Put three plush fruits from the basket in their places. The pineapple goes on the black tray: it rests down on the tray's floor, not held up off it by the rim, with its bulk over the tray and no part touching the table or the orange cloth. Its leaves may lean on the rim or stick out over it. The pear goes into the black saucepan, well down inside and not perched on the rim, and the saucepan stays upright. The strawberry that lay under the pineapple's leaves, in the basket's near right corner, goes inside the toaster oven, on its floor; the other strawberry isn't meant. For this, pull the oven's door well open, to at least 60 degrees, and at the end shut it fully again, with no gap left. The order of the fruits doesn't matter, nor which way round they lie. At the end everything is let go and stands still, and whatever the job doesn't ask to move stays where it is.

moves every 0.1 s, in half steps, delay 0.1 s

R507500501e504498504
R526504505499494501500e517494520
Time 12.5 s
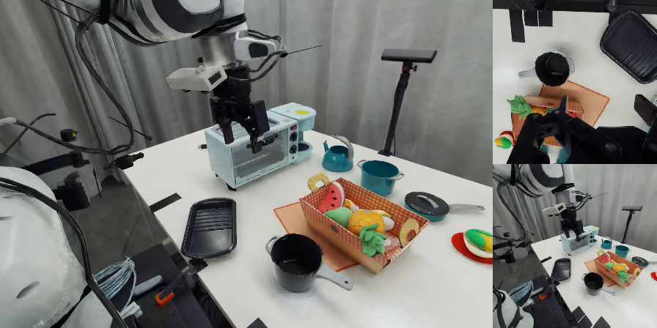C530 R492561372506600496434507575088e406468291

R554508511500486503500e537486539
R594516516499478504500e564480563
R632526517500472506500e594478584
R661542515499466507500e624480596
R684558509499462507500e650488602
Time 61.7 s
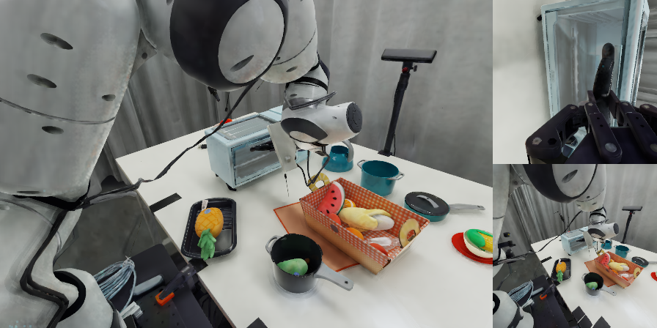C530 R511595448450549571472413540023e485494324

R518518473510500504490
R517520474510500504490
R517520474510500504490
R518522473510500504490
R515518476509500503490
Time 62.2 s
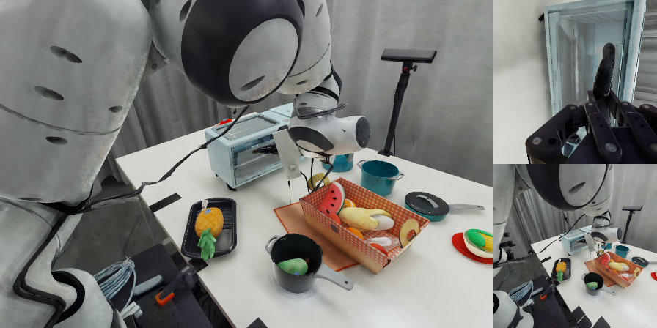C530 R513597445448543574476410535023e488497321

R511516480506500503490
R508512486
R507510487
R506510489
R506510489
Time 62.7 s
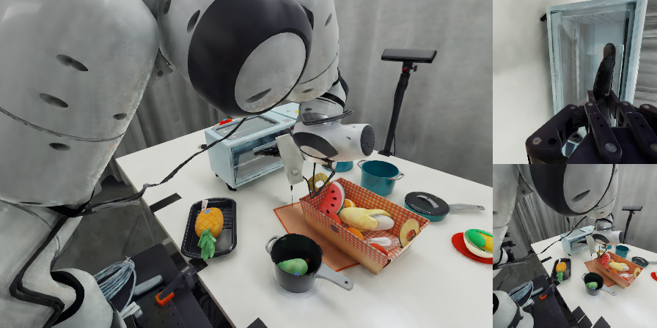C530 R514598444447541574477409534023e490498320

R504508490
R506508491
R504506493
R503506494
R503506494
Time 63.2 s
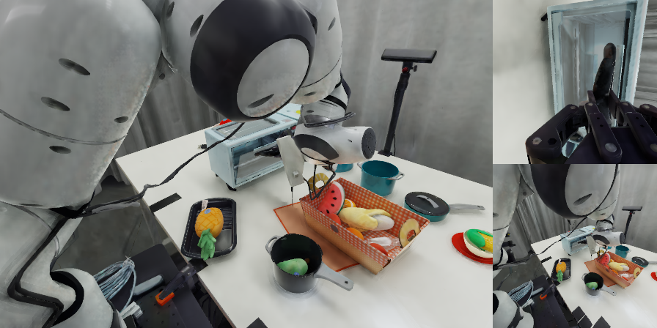C530 R515598443447540575478408533023e491499320

R503506494
R494500506499500496540
R487494516496500496540
R485490519493500493540
R480486523491500492540
R465486510487500490540
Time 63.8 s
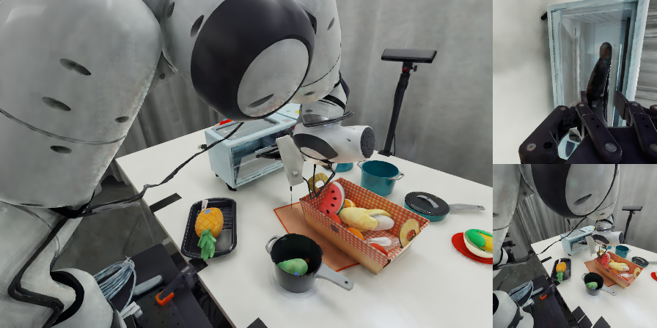C530 R514599444448541575477409533046e490499320

R450488496483500489537
R436488482481500487528
R426490473481500487518
R423488467481500487509
R423488464483502489500
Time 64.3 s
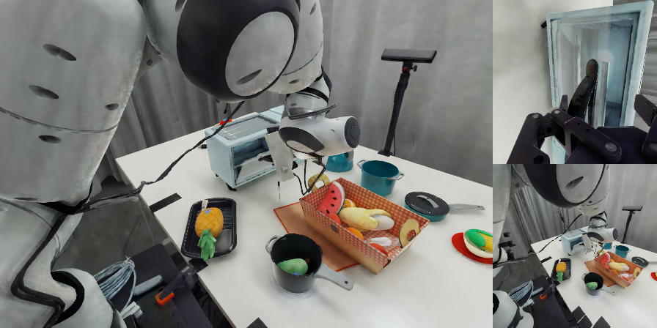C530 R507599445449547572473412538088e486494321

R429492456483502489500
R433498448484502487500
R440494438484502487500
R444488434486502486500
R448494430486500486500
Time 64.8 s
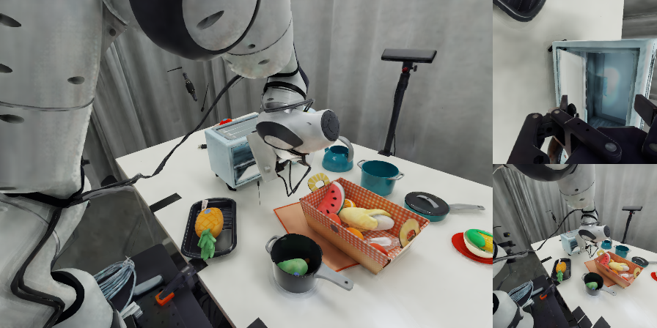C530 R496600439451554568470416545088e478486321

R447502428486500486500
R465526435483500483500
R481544445480500480500
R495558456481500482500
R500566463481498482500
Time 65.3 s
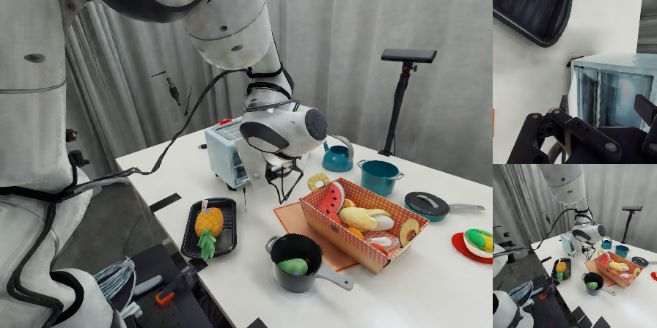C530 R492606428457564563465424554088e472481320

R501570473487496487500
R501574479491496492500
R498578487496496496500
R497582494499496496500
R494570503
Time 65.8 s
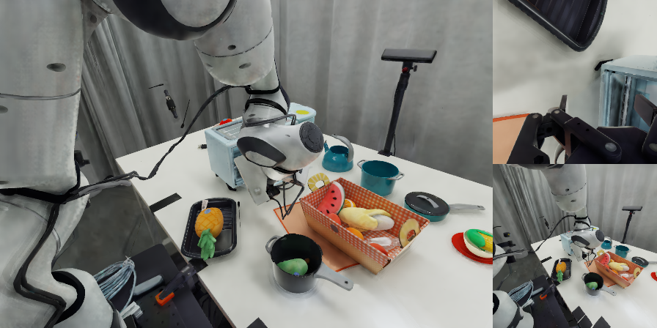C530 R493619423460570559462429559088e477485322

R494554511
R495534517
R496522518
R506506506500496494500
R514494494500496494500
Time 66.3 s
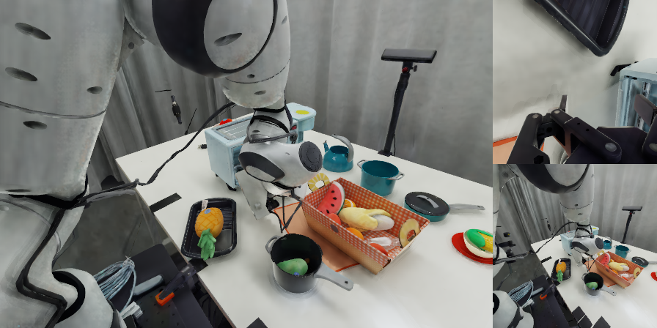C530 R492627423459569559462428558088e482491322

R525478474500496494500
R531464460499496496500
R524432464
R512406473
R503386483489494492500
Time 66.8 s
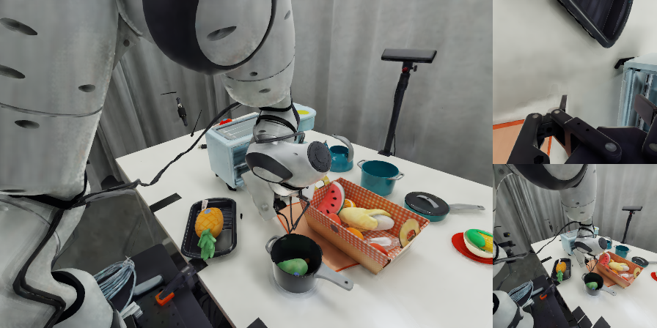C530 R499623420460569560461428558088e479488321

R496376490474496483500
R490374493462496476500
R487374496454496472500
R489378494452496469500
R493382490453498468500
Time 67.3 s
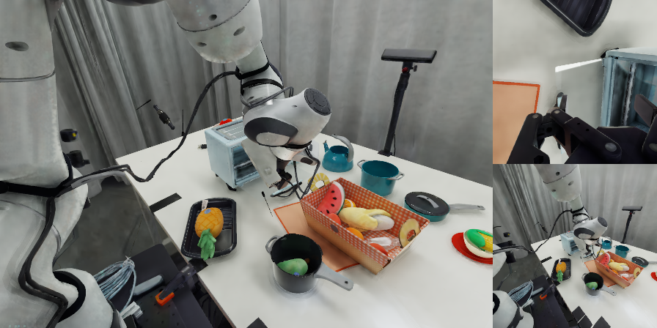C530 R502606422467582548453442567088e466478322

R496414487466500478500
R496446484479502488500
R496476482490502496500
R496494482494500500500
R493500485
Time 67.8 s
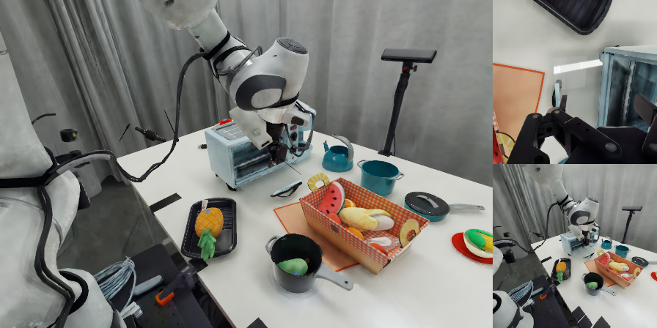C530 R503593422478591535448459575088e452471322

R489498489
R487496493
R490494496
R493494496
R497494494
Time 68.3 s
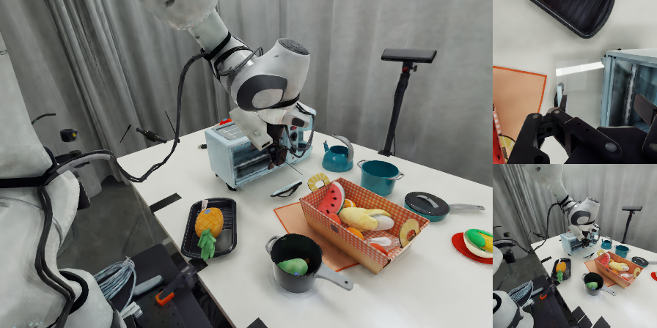C530 R501594421476591533448460575088e452471322

R499496496
R500498497
hold
hold
hold
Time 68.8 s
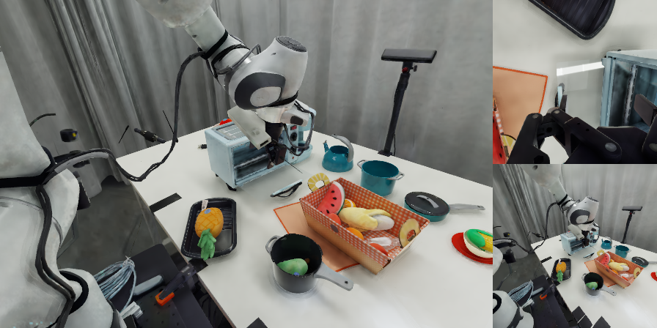C530 R501593420477592532447460575088e450471322

hold
R507500501499502501500e507502501
R524500495494506503500e514506503
R551498488489512503500e527510504
R583498478484520504500e542516505
R616500468477528506500e561526509
R642510452472536506500e578534515
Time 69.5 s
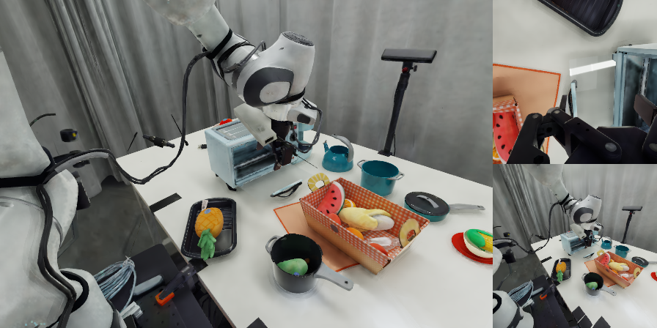C530 R510592414480595526455468583088e453472322

R665522432465544505500e591544519
R679532412459550502500e596552524
R685538390453554499500e598558526
R682538376452556495500e595560529
R674534368450554491500e588562530
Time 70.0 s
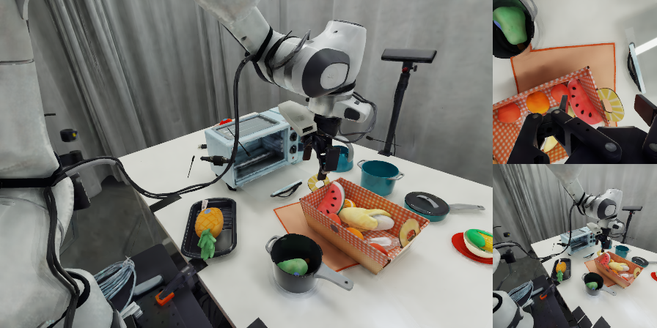C530 R539593394487599506481492598088e462476322

R658528369452552486500e578560529
R636522384456546485500e568556528
R608518410463536486500e558550526
R573518445474524492500e546542525
R541520481486512497500e534534519
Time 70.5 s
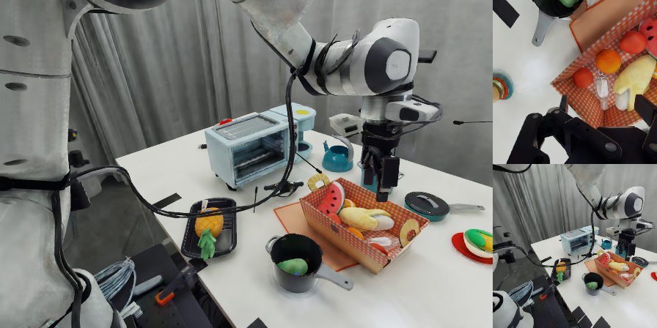C530 R565594366495598479513521597088e471482325

R520522505493506501500
R510524513
R506524514
R507524513
R507524510
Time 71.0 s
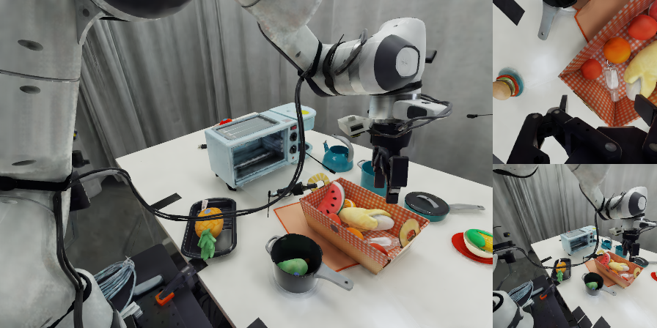C530 R568594364496597475518525595088e474484326

R507522510
R504518507
R503510506
hold
R499494501
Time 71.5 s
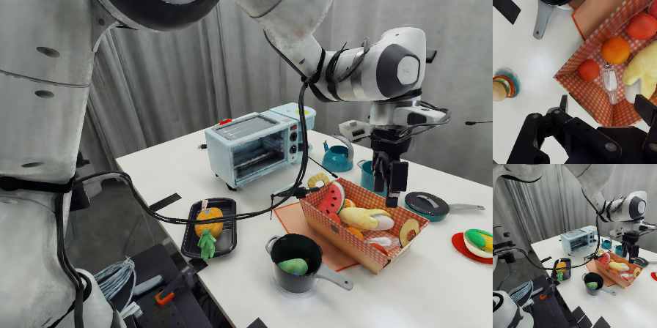C530 R569597366494597475518526595088e476486327

R497492500
R496494499
R496496499
R494498497
R494498497
R496498496
R496498496
R496498496
R496498496
R496498496
R496500496
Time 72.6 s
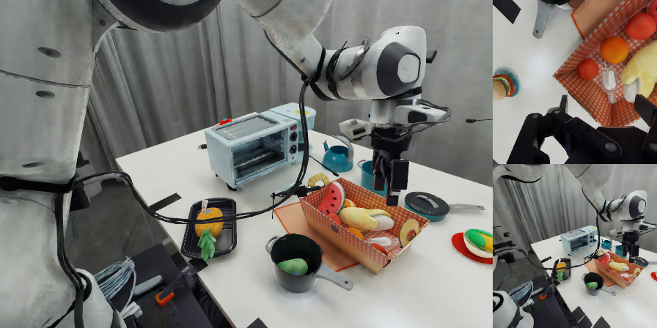C530 R569597366495597475517526595088e476486327

hold
hold
hold
hold
R503500503
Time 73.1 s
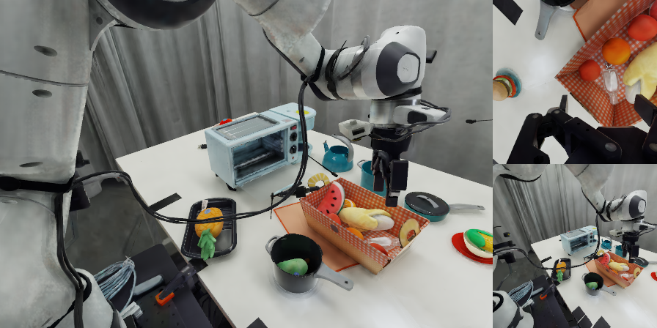C530 R569597365494596474517526595088e476486327

R501500504
R501528496501500499469
R500556489501500499469
R500580483501500499472
R503596480500500497482
R507602482500500497492
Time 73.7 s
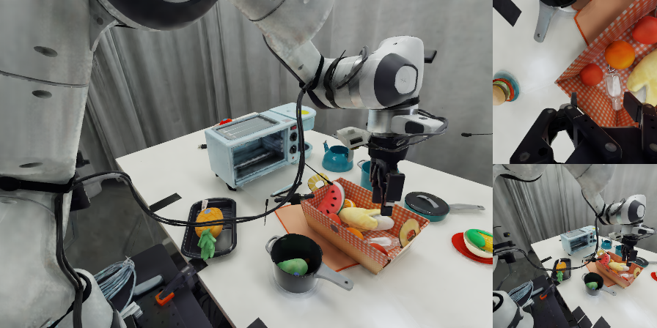C530 R567602363493596475517526595061e476487327

R510604482
R511598483
R513586484
R514574489
R517550494500504494500
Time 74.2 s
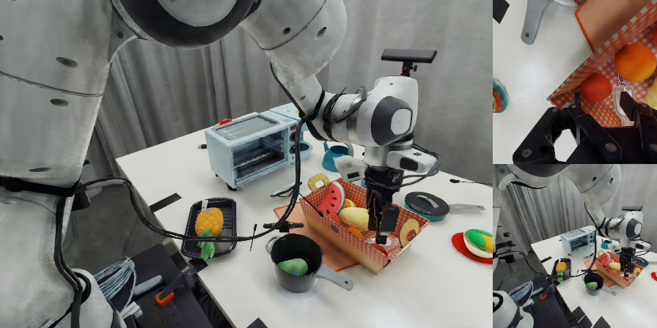C530 R566620359493596475515526595057e481491327

R516542496500504494500
R517538497500504494500
R516536496500502494500
R516536496500504494500
R516536496500504494500
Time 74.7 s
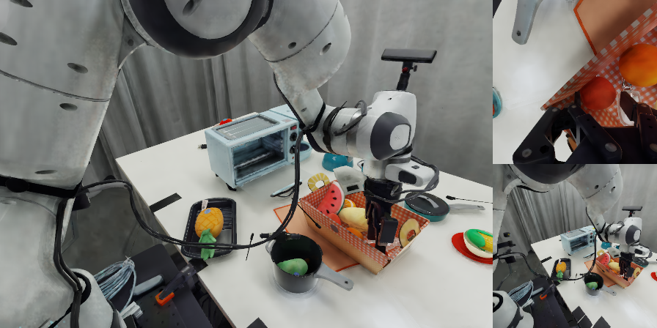C530 R566624358493596475515526595057e483493328

R516536496500504494500
R516536496500504494500
R514534497500504494500
R514528497500504494500
R513522498
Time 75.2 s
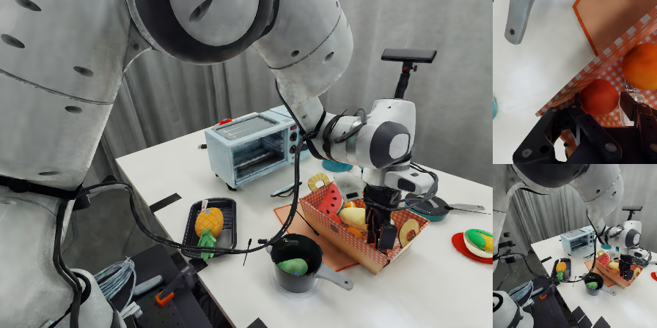C530 R566628357493597475515526596057e484494328

R514518500
R514516500
R514516500
R514516500
R513514498
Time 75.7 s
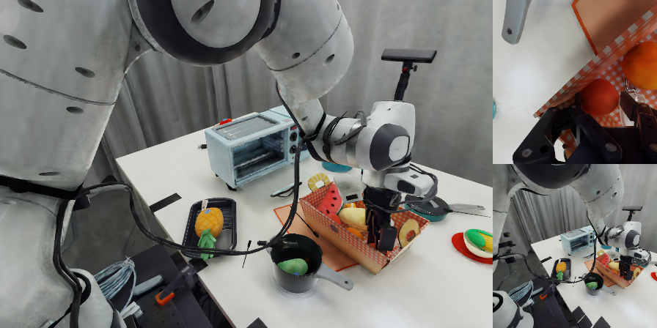C530 R566629357494597475516525595057e484495328

R510510501
R507506501
R507502501
R506500503
R506500503
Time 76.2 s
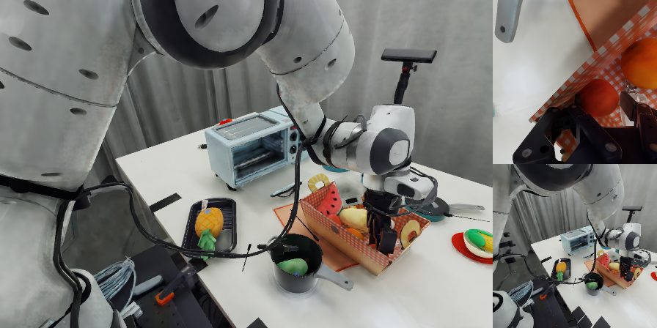C530 R567630356495597475517525595057e485495328

R503500503
hold
hold
hold
hold
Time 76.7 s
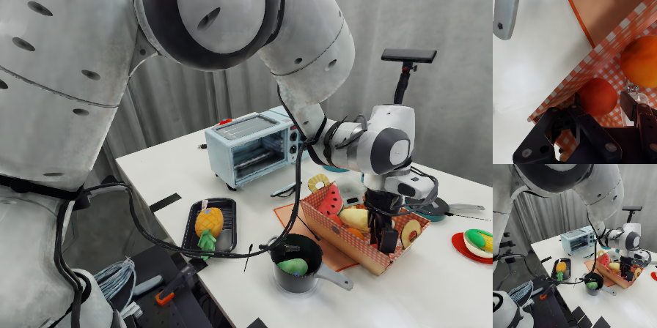C530 R568631357495597475517525595057e485496329

hold
R497500500499500501460
R497500500499500501460
R497498500499500501460
R499498499499500501460
R499496499499500501464
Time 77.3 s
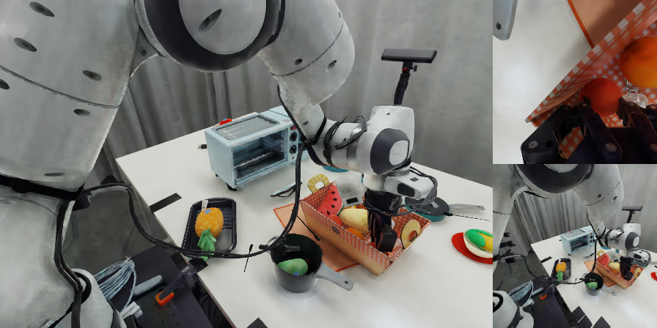C530 R568631357495597475517525595036e485496329

R499496496499500501464
R497496497499500501464
R497498497
hold
hold
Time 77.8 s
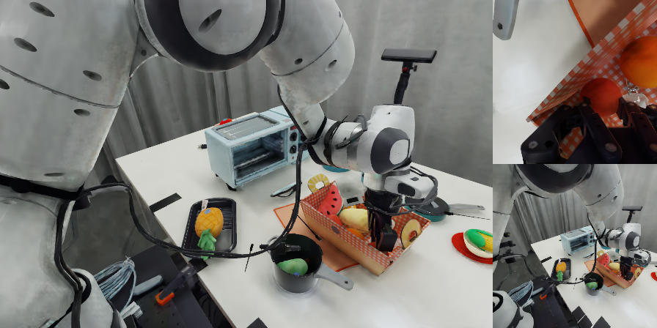C530 R567631357495597475517526595036e485496329

hold
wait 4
R500478506
R502458510
R503424520
R502396527
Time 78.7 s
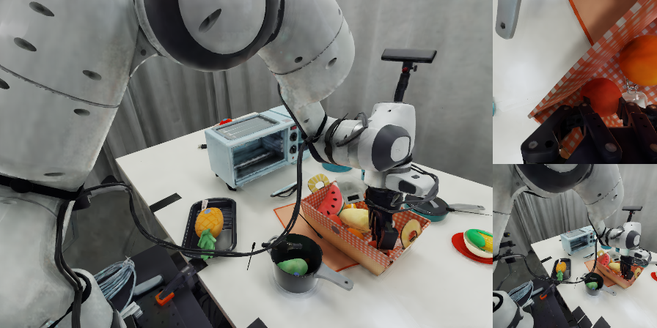C530 R568629357495596474517527595035e484495329

R495370540
R489356548
R471380564511508506490
R456412574519516513490
R454448567520518514490
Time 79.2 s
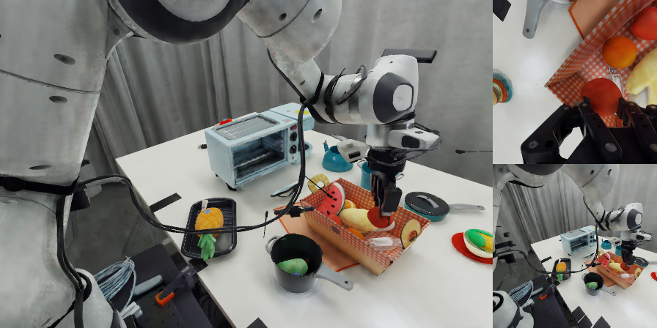C530 R567605367494597476519525595035e478489328

R450474568519522515490
R446488573520526517490
R443492578523528517490
R443492584523528517490
R444490585523530517490
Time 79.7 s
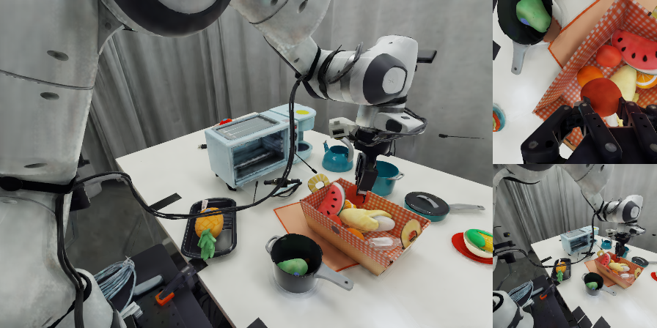C530 R558601380482598488530517594035e476487329

R446490584523530517490
R444488585523530517490
R444488585523530517490
R446488584523530517490
R447488583523530517490
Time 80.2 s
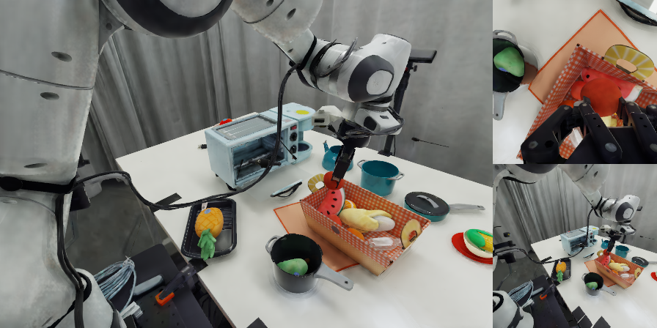C530 R547600396472596504544509589035e476487330

R446490581523530517490
R447492580523532517490
R447494580524532515490
R450494583526534514490
R453494580524534512490
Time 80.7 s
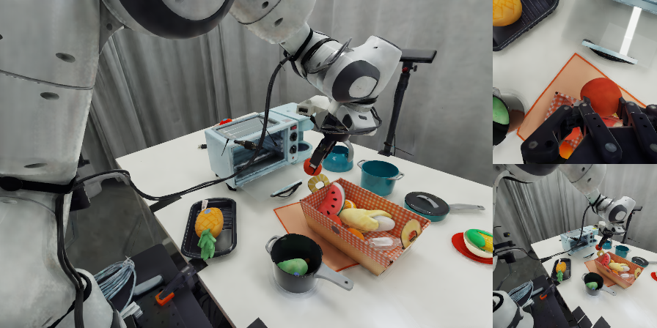C530 R537598412463591520557505582035e475487331

R453492577524534512490
R454490575523534511490
R454488573521534512490
R453490571521536512490
R453492571521536512490
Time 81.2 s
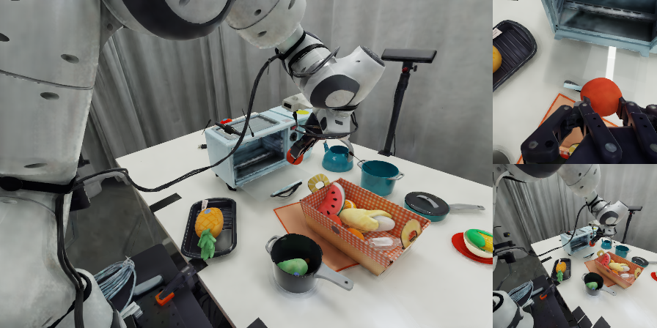C530 R528597427459584536568502573035e474487332

R455496566521536512490
R458510560520532511490
R461526557519528513490
R467536554517524511490
R472554551518518510490
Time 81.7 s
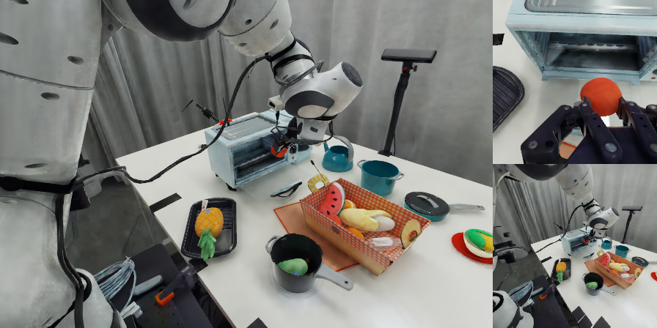C530 R516598443458573553579502561035e474488334

R479568550520512508490
R482578550520510508490
R493562535514508505490
R495552545511510503490
R492544557510510501490
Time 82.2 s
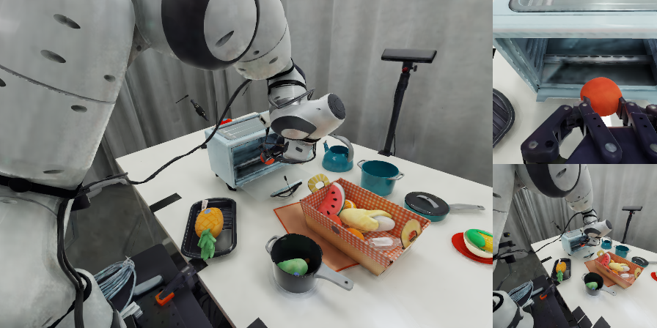C530 R508610451454566559580502560035e479495338

R488540567510510498490
R484536568507508499490
R487532562506508497490
R494526555503510497490
R503518542503510497490
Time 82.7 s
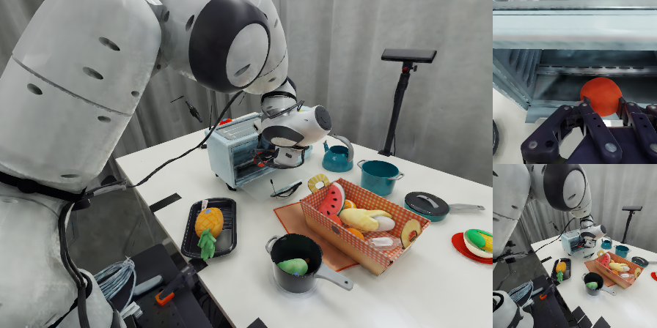C530 R501616461453564561580501561035e481501342

R509516534503510497490
R512514528501512499490
R513514524501512499490
R512514522501512499490
R513514521501512499490
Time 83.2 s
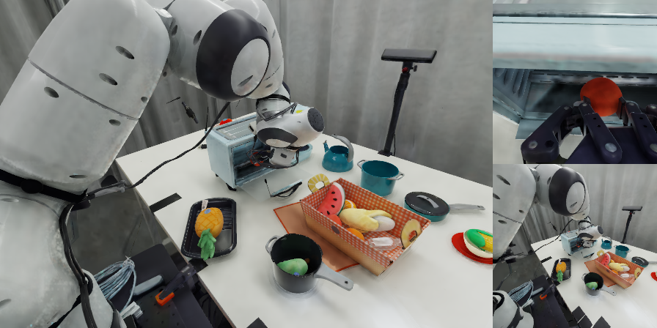C530 R499618465453564561579500561035e481504345

R512516520501512499490
R513518518501512499490
R516516515501512499490
R517512511501512499490
R520508508501510499490
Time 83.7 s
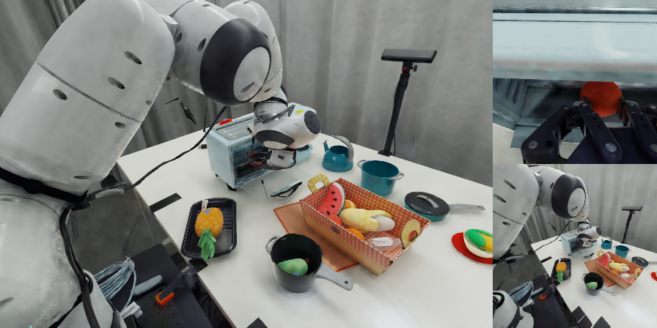C530 R497620467453564561580500560035e481506347

R521504507500510497490
R521504507500510497490
R520504505500510497490
R516504504500508500490
R509504503500506500490
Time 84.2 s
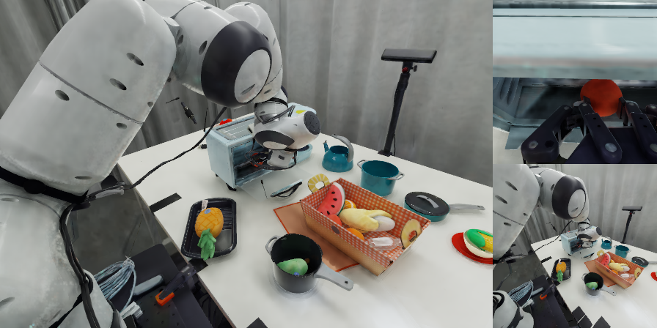C530 R499620468456564563581499558035e482506347

R504502501
hold
hold
hold
hold
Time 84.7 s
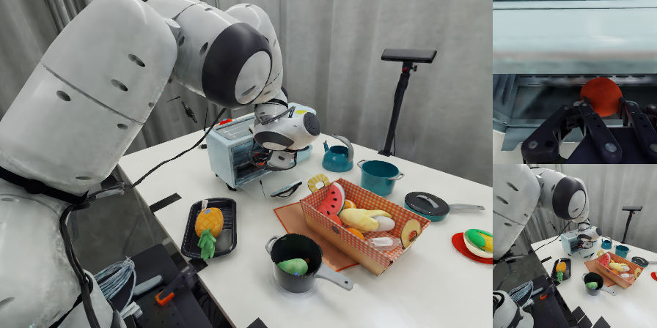C530 R500621468457564564582500557035e482506347

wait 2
R500500497500500500534
R500500497500500500534
R500500497500500500534
R500500497500500500527
R500500497500500500518
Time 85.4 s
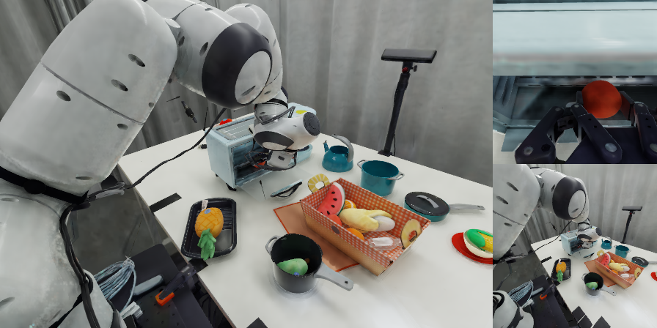C530 R500621468457564564582500557056e482506347

R500500497500500500508
R499500499
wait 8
R506492489
R514486480
R522474466
R528462452
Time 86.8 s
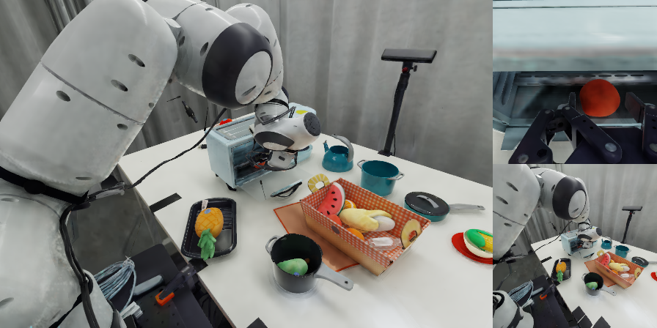C530 R501621468457564564583500556070e482506346

R533448437
R534436425
R515438422506482491500
R493446424511470480500
R474456427515460473500
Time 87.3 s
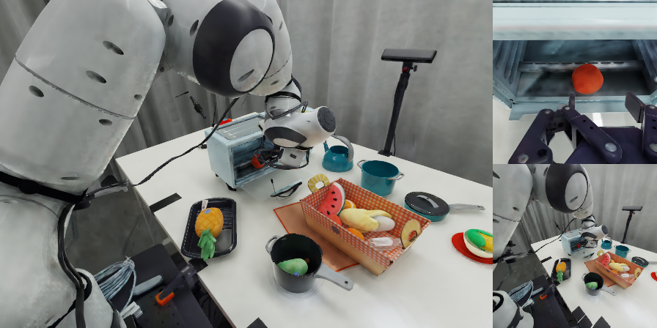C530 R510614459459564565583496556070e482500340

R462462430517456469500
R462464430518456467500
R465464427518456464500
R474470441512466476500
R477472444511468477500
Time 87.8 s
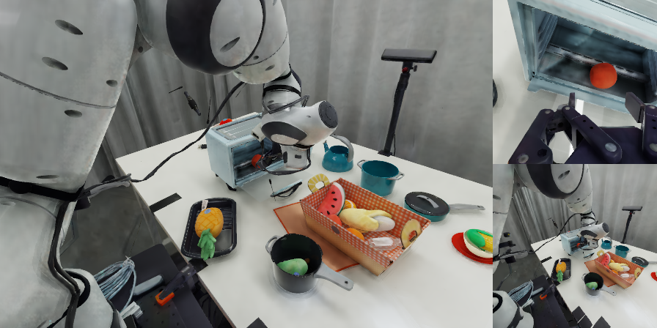C530 R506608448458565563563471572070e479492333

R478474451512470479500
R478474454512470479500
R481476462508476486500
R484478465507480487500
R486478469507480487500
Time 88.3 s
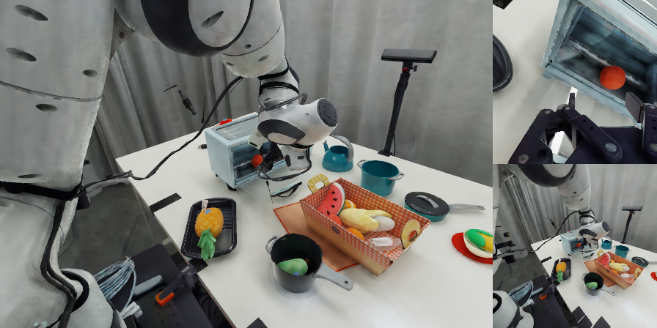C530 R504607443458566562551460577070e477488330

R486478469508480489500
R486478469508480489500
R487478470508480489500
R487478473507482490500
R487478479506486494500
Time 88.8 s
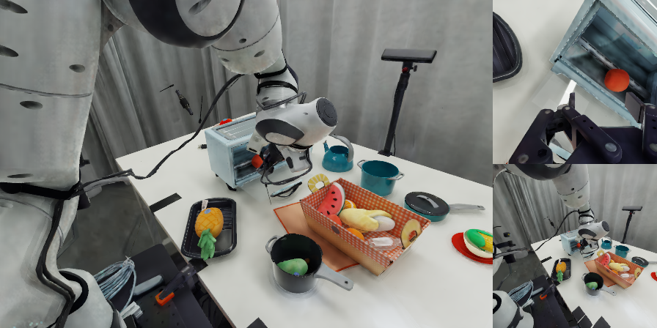C530 R503606439458567561540453579070e475486328

R490478485503490497500
R491480489503492500500
R491480492501494501500
R491480492501494501500
R491480492501494501500
